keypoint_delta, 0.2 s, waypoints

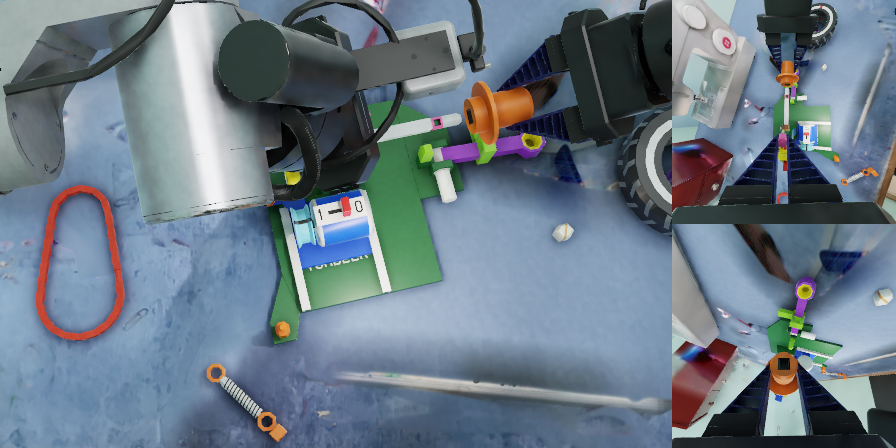R 196 730 325, -59 81 8, 26 28 -92, 36. L 37 603 262, 41 85 34, 26 25 -93, 13. Camera 858, 2 96 27, 100 -3 0

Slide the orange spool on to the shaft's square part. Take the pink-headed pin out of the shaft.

R493498499512513466493492532 L500500500497497512503503488
